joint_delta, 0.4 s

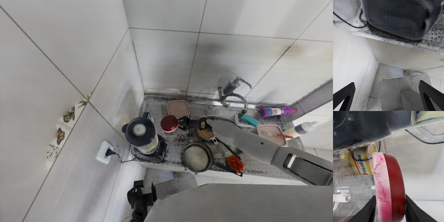R joints -6 -43 44 85 60 36 -19, 477 -96 299, 37 92 -15, 20 7 98, 40. L joints -57 10 -9 -124 3 26 -6, 189 168 257, 64 -9 -76, -13 -99 1, 89. Torso joints -46. Base. Head -15 60. Camera 175 43 1035, 48 -12 -87, -26 -97 0

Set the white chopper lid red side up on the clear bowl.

R462515540455614473416490 E500500
